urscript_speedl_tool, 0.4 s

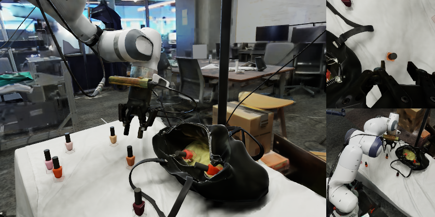R -110 307 684, -20 92 -34, -89 -2 46, 50. Camera 421, -1 31 95, 100 4 0

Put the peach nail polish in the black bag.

speedl(in_tool([-0.005, 0.012, 0.008, 0.01, 0.03, -0.03]), a=5)
rq_move(106)
